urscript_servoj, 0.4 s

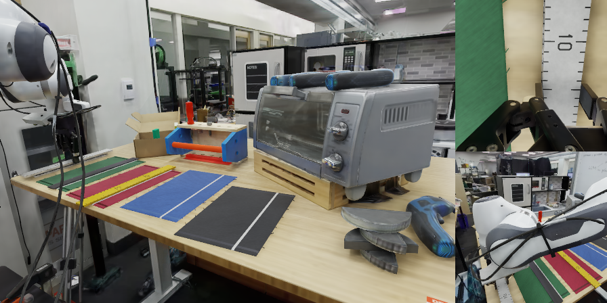R joints 46 66 8 -46 -8 112 52, 520 603 22, 0 0 -100, 2 100 0, 40. Camera -16 -410 305, 81 52 -28, 53 -85 -5
servoj([0.7985, 1.1534, 0.1316, -0.8021, -0.1419, 1.9559, 0.9045])
rq_move(134)

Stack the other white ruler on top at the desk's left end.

servoj([0.7985, 1.1534, 0.1312, -0.8021, -0.1419, 1.9550, 0.9013])
rq_move(80)
